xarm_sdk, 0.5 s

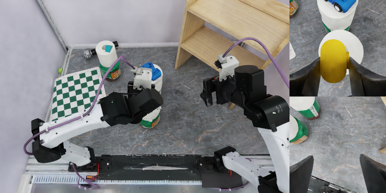R 211 -216 332, 74 31 -60, 38 -92 0, 79. L 211 44 295, 85 -13 -52, -16 -99 -1, 42. Camera -161 11 951, 49 3 -87, 1 -100 -3
right.set_servo_cartesian([211.0, -216.1, 331.5, -179.6, -53.5, 22.1])
right.set_gripper_position(750)
left.set_servo_cartesian([211.1, 44.0, 294.8, -178.6, -58.8, -10.5])
left.set_gripper_position(400)

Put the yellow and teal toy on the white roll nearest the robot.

right.set_servo_cartesian([211.0, -216.1, 331.5, -179.6, -53.5, 22.2])
right.set_gripper_position(740)
left.set_servo_cartesian([223.5, 43.0, 274.5, -177.7, -58.0, -11.6])
left.set_gripper_position(0)
